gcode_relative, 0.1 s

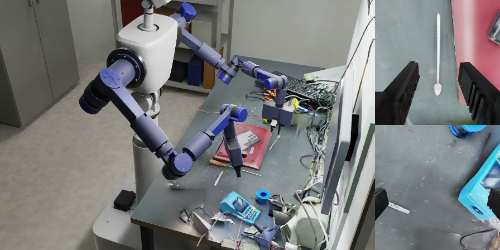R 444 -132 138, 22 -1 -98, 47 -88 11, 82. L 541 275 90, 0 0 -100, -98 19 0, 30. Base. Head 0 58. Camera 717 -1449 1272, -29 77 -56, 94 35 0

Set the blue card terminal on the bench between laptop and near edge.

T1 G91 G1 X6.2 Y-16.2 Z-1.9 A-0.4 B-1.0 C-7.7 S81.6
T2 G91 G1 X0.0 Y0.0 Z0.0 A0.0 B0.0 C0.0 S29.1
